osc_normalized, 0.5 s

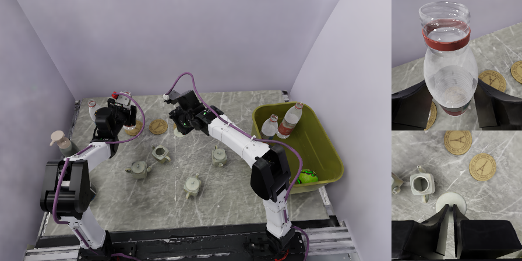R 423 25 190, 52 48 -71, 68 -73 0, 7. L 537 240 192, 95 -26 -15, -28 -94 -18, 60. Camera -124 -5 955, 57 -4 -82, -6 -100 0

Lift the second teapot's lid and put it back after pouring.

[-0.133, 0.340, -0.173, 0.047, -0.036, 0.078, 0.98, 0.112, 0.072, -0.320, -0.147, -0.013, 0.180, -0.29]
